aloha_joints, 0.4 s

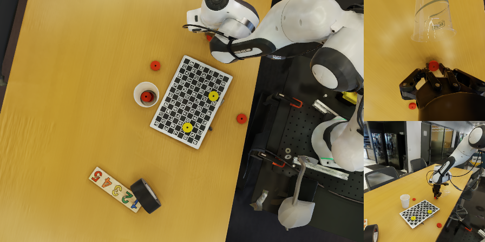R joints -38 33 15 -118 -17 149 -80, 532 -216 27, -4 0 -100, -93 36 3, 36. Camera 488 219 1473, 3 -7 -100, -94 -35 0
[-0.660, 0.580, 0.262, -2.067, -0.293, 2.593, -1.392, 0.43]

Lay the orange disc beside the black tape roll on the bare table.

[-0.656, 0.615, 0.258, -2.041, -0.307, 2.631, -1.399, 0.30]
